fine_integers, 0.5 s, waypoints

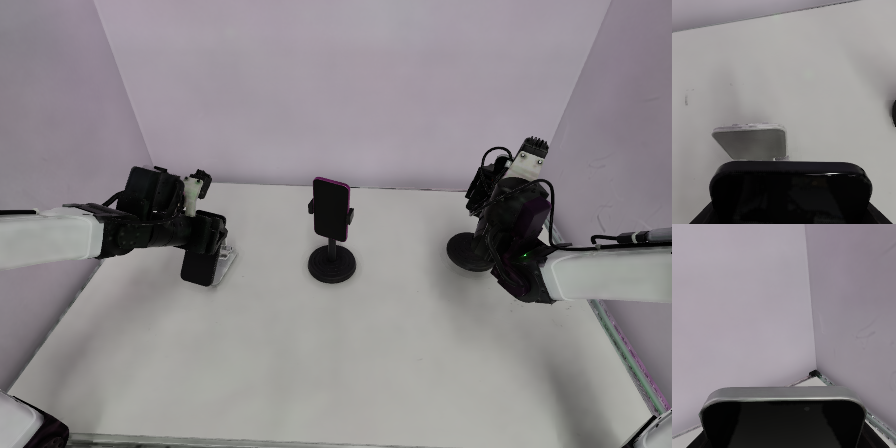R 417 -298 279, 91 -41 4, -40 -90 -17, 71. L 402 272 150, 74 -18 -65, -27 -96 -3, 72. Camera -152 -2 645, 76 2 -65, 3 -100 1
41653,-29793,27903,19672,-6020,21185,7142,40203,27173,14961,27470,-3969,12824,7171

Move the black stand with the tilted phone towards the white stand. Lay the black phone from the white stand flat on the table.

41758,-22786,26626,19656,-5981,20579,3066,36173,26746,12081,29450,-4473,8130,3012
